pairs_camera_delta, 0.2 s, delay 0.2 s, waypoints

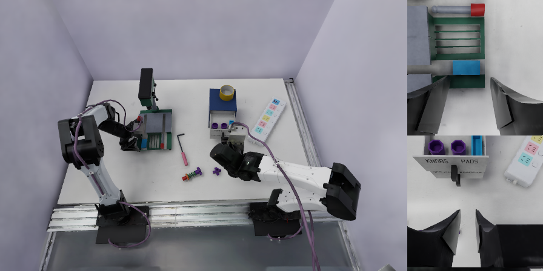R 109 52 910, 2 -49 87, 100 2 -1, 24. L -300 34 1029, 69 37 62, 3 85 -53, 66. Camera 954, 1 -51 -86

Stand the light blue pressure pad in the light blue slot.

R: position x=+1 y=+0 z=+0 rotation rx=+0.0 ry=-0.4 rz=+0.2 grip=-1 | L: position x=+11 y=-2 z=+7 rotation rx=+1.5 ry=-0.3 rz=-1.2 grip=-1
